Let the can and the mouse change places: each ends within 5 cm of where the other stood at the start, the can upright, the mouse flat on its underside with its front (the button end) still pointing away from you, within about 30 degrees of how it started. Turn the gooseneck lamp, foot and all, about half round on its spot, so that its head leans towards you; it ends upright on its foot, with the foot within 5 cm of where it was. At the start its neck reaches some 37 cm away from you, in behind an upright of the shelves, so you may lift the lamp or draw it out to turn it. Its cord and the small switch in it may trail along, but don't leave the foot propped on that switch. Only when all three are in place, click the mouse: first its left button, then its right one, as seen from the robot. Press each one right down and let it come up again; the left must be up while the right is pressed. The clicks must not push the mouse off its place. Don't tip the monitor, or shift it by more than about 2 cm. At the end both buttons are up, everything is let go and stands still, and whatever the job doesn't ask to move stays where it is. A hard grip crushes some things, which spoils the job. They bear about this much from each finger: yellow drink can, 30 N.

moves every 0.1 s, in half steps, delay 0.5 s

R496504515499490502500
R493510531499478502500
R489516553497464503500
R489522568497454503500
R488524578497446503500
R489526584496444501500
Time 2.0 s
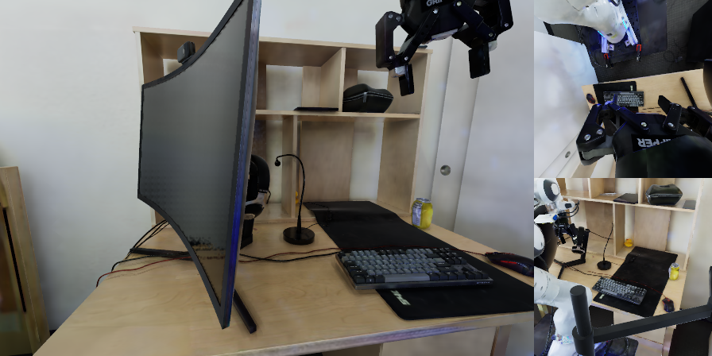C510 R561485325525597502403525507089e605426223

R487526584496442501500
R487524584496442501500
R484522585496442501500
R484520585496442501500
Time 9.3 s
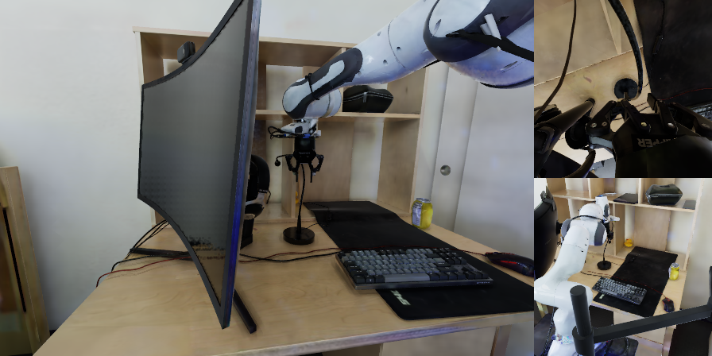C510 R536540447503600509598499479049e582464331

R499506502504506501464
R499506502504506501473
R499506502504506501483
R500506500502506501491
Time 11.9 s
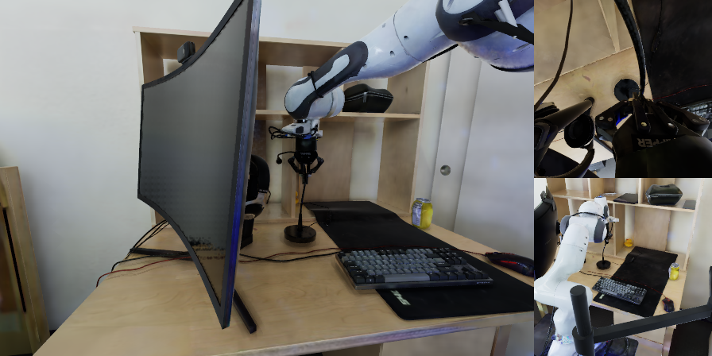C510 R536538444503599510597500477009e584458328

R498506501
R497502503
R496500505
R498500506
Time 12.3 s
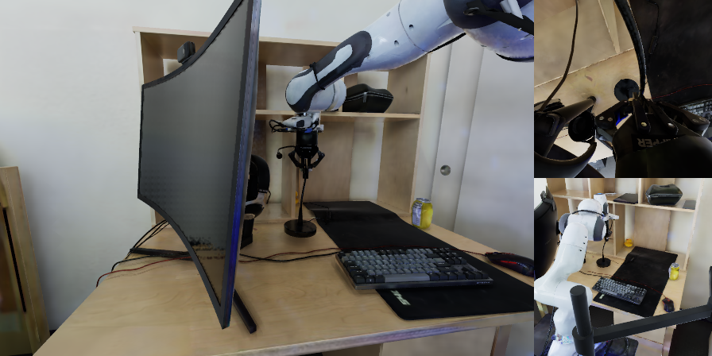C510 R537534443503599511597500477009e584455327

R498500506
R498500506
R500494479
R500488454
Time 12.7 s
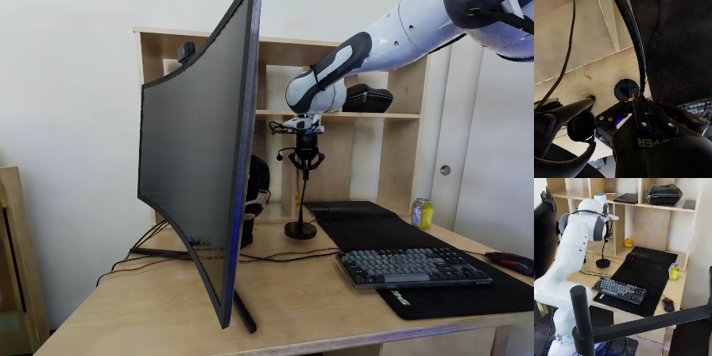C510 R537536442502600510597500477009e585455326

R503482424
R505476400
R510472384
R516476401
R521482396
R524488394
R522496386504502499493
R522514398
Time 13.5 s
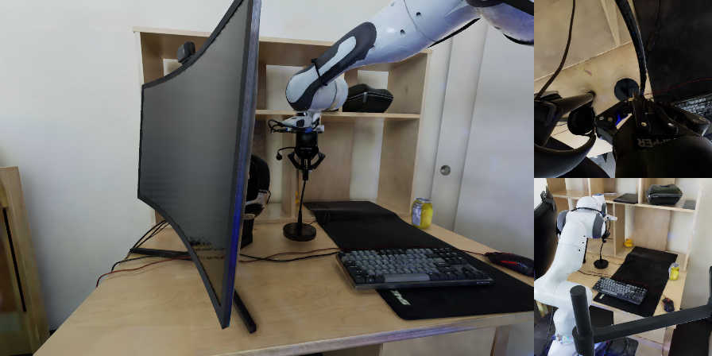C510 R535534436502600509597500477009e586449323

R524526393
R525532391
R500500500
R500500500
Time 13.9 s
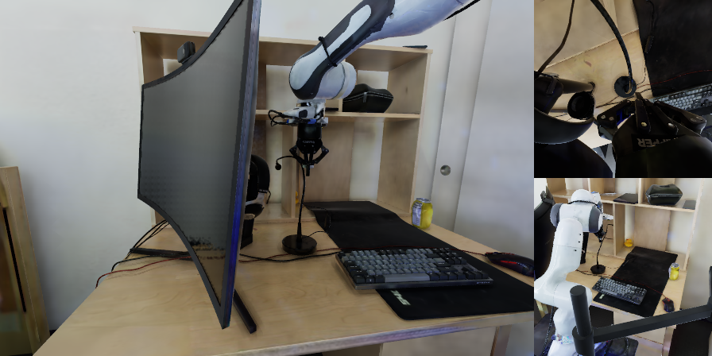C510 R535528424501600510597501477000e589439313

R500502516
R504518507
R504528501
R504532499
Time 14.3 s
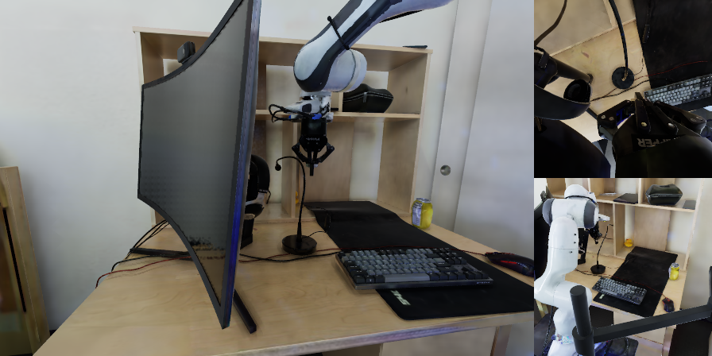C510 R536527412502599510597500477000e591431304

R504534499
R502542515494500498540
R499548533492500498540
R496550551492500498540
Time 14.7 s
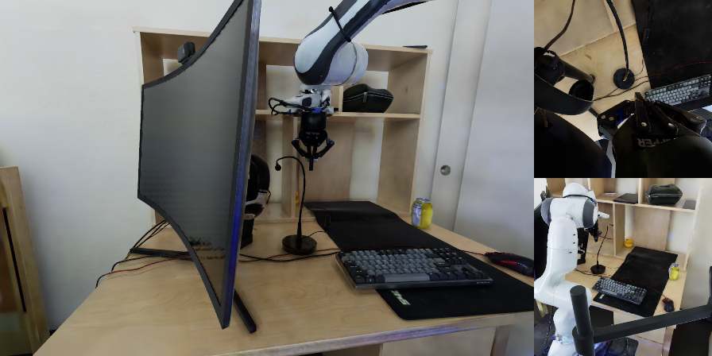C510 R535523413501599512597502477000e591430303

R495546563494500498537
R493548569494500498528
R496550567495498496519
R497556562495498495510
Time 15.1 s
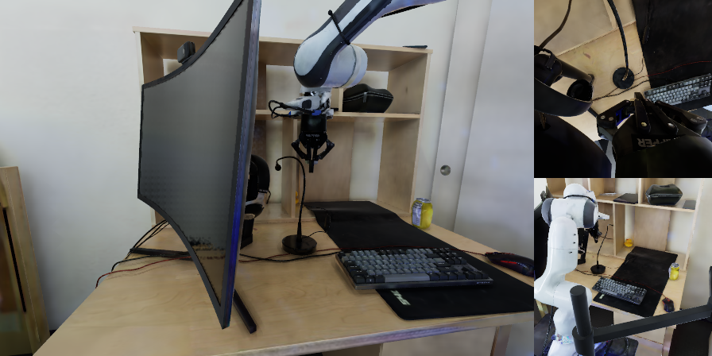C510 R535525414501599510597501476007e591431304

R497562555497496495500
R498568543499496496500
R499570533499494496500
R500562523502494494500
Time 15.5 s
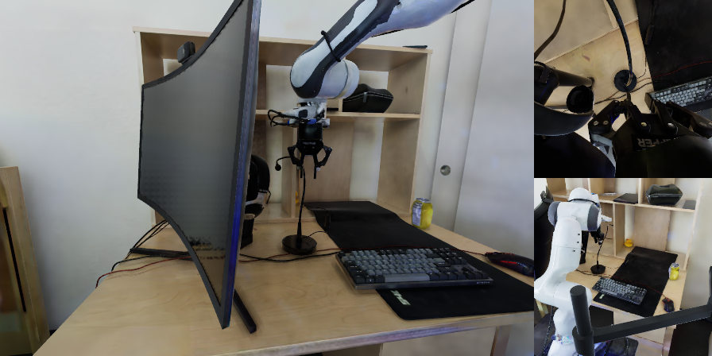C510 R534532421500600506597501474047e589438313

R499554518504494495500
R500538516505494495500
R498528514505494495500
R501518513505494495500
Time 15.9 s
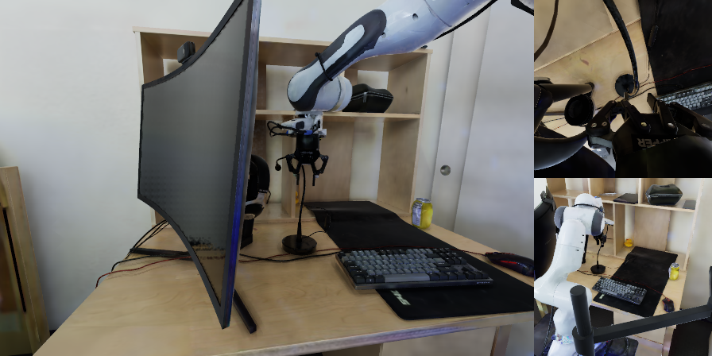C510 R534539426500600503596501473049e588445320

R501512513507494496500
R501510513507494496500
R501508513507494496500
R501510511505494495460
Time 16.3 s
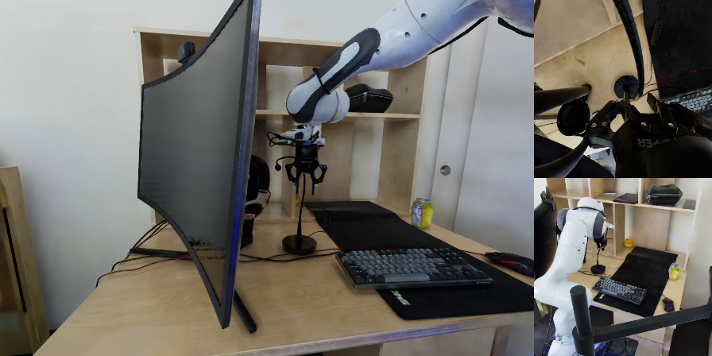C510 R534547427501600502596500473049e587449323

R501510511505494495460
R500510508505496495460
R500508506503496497464
R501504502502498499473
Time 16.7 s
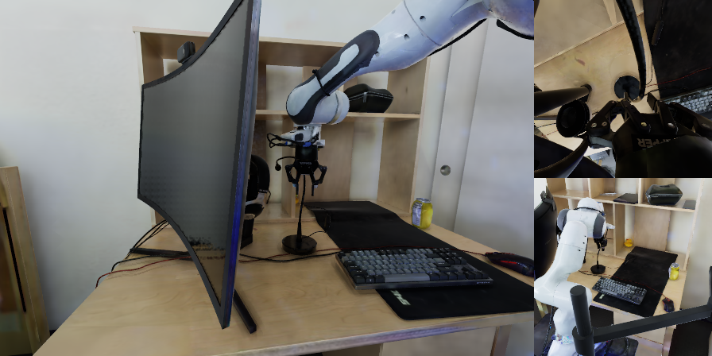C510 R534547427500600502596500473049e587449323

R502500501500498500483
R502498499500500500492
R502498499500500500492
R502498499500500500492
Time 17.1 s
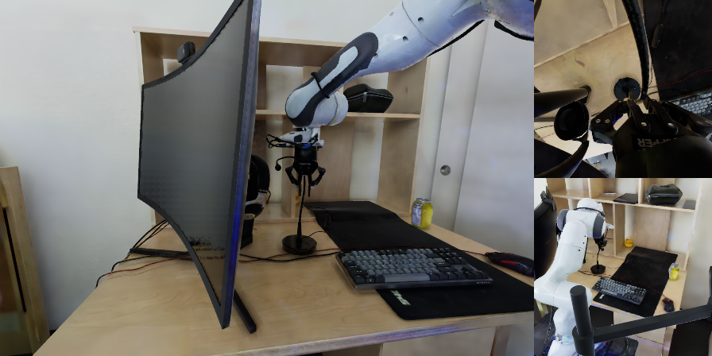C510 R533548428502600504597499475022e587449323

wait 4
R505480491
R505460481
R507448475
R507434469
R506436471
R505440474
R505450476
R504458478
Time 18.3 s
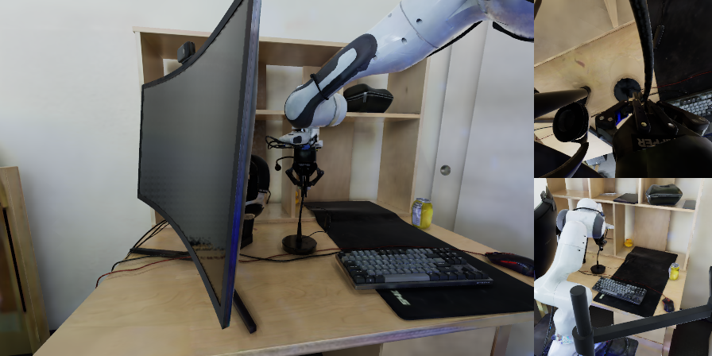C510 R533548429503600505597499476008e586449323

R502464480
R501464482
R499464483
R497472487
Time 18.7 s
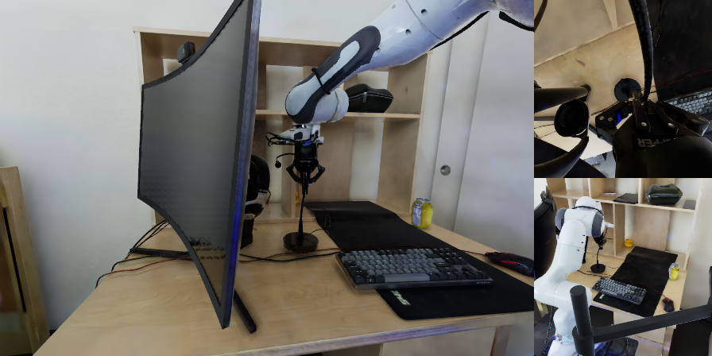C510 R534545427503600506597498476008e587447321

R496484491
R495498495
R496506499
R498510501
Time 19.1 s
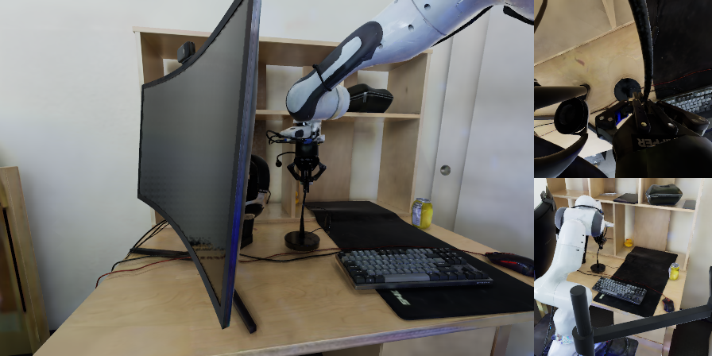C510 R535543426504600505597498476008e587446320

R498508506
R498504508
R495502509
R495502509
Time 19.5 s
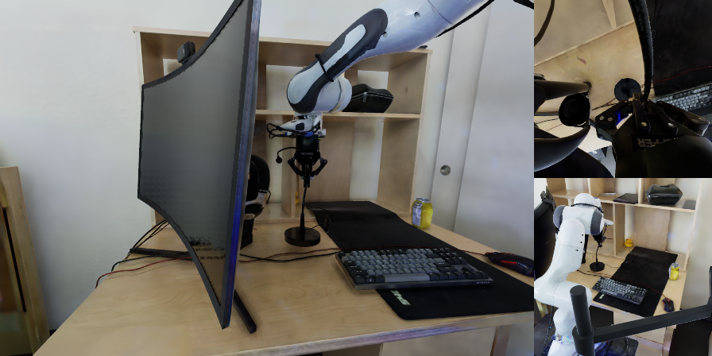C510 R534539424503600505597498476008e588443318

R493502509
R493502509
R497496481
R500488454501500504492
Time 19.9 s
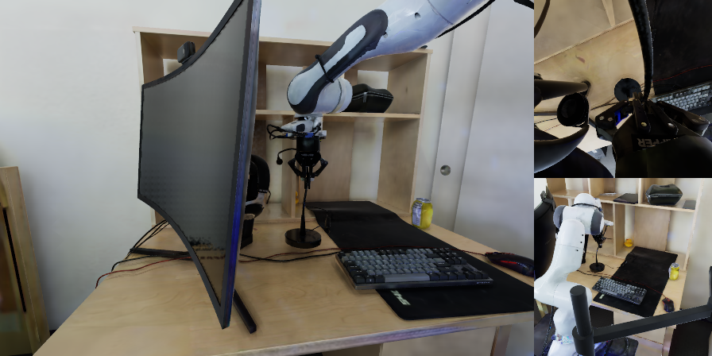C510 R535540424503600504597498475008e588443318

R507484425
R518478399
R527472383502500501492
R529474398
R532478395
R534486393
R534490387
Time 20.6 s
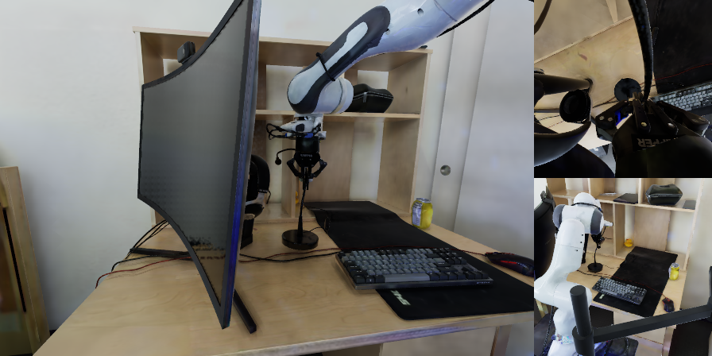C510 R533540420500600504597501476008e589441316

R532492403
R534490408505516497492
R537490415505530497492
R537490434505546497492
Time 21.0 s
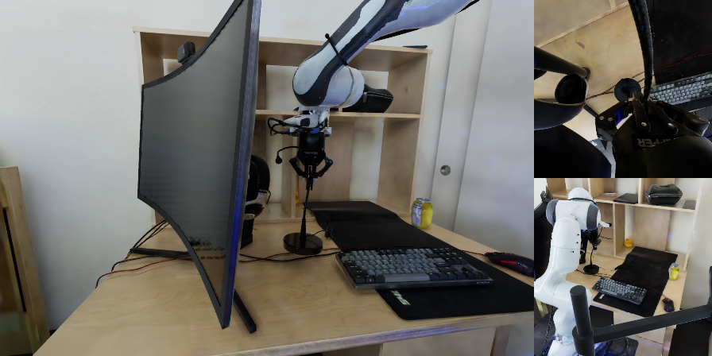C510 R534537407499600504597501477008e591432306

R537488450505554497492
R532488488504558499492
R528490520504560499492
R522492556504560499492
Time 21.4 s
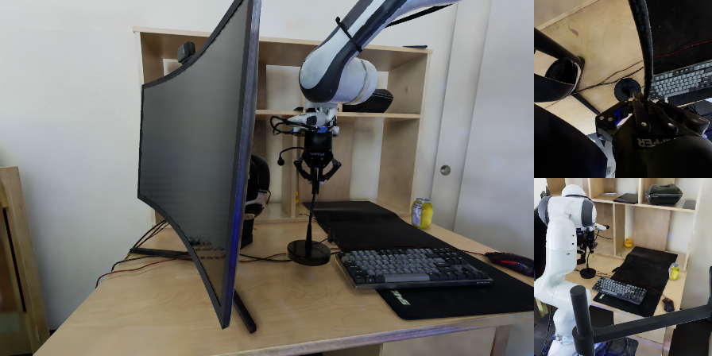C510 R536537396500600503597501475008e593427298

R516492582502560499492
R509494579502546499492
R505498591501546496492
R504502597500548494492
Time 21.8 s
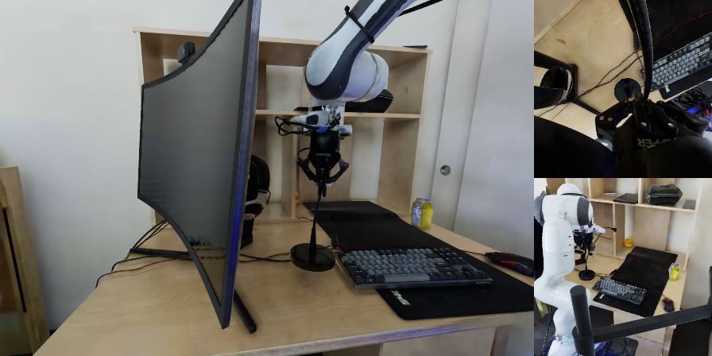C510 R539537390501600503587500451008e593425293

R504502582500540494492
R504502590500542494492
R502504596500546492492
R502502582500538492492
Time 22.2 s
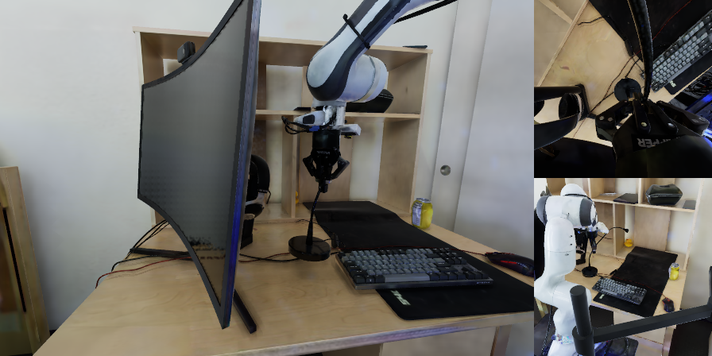C510 R541536398500600504574503433008e594427297

R500508589500542492492
R500514596500546492492
R501512579501538490492
R500518587501542490492
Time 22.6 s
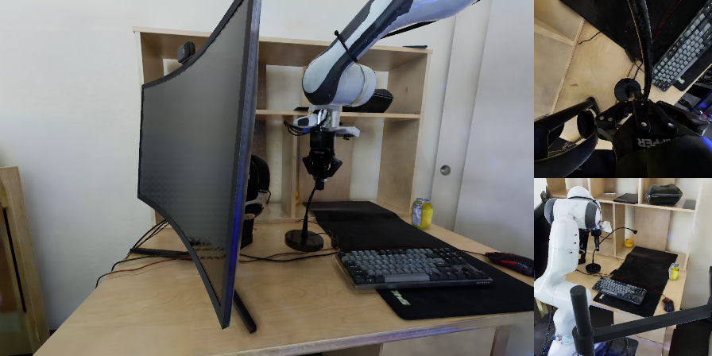C510 R541537409500600503559503419008e592432306

R499524593501546490492
R501520579501540490492
R500526575501542490492
R500530566501548490492
